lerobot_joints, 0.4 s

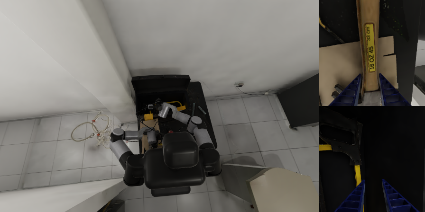R joints -69 -13 60 -59 -31 52 -117, 558 67 140, 55 30 -78, 81 0 58, 33. L joints -55 46 -88 -113 59 66 96, 160 109 28, -20 -11 -97, -98 4 20, 35. Camera 49 56 1369, 35 -1 -94, -9 -100 -2
{"right_j1.pos": -69.2, "right_j2.pos": -13.1, "right_j3.pos": 59.6, "right_j4.pos": -59.2, "right_j5.pos": -31.1, "right_j6.pos": 52.0, "right_j7.pos": -117.4, "right_grip.pos": 32, "left_j1.pos": -55.3, "left_j2.pos": 46.4, "left_j3.pos": -88.1, "left_j4.pos": -113.5, "left_j5.pos": 58.7, "left_j6.pos": 65.5, "left_j7.pos": 96.2, "left_grip.pos": 33}

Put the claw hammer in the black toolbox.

{"right_j1.pos": -75.3, "right_j2.pos": -16.7, "right_j3.pos": 54.0, "right_j4.pos": -67.4, "right_j5.pos": -37.2, "right_j6.pos": 69.2, "right_j7.pos": -112.0, "right_grip.pos": 37, "left_j1.pos": -58.9, "left_j2.pos": 53.9, "left_j3.pos": -85.0, "left_j4.pos": -122.8, "left_j5.pos": 63.7, "left_j6.pos": 68.8, "left_j7.pos": 95.4, "left_grip.pos": 0}
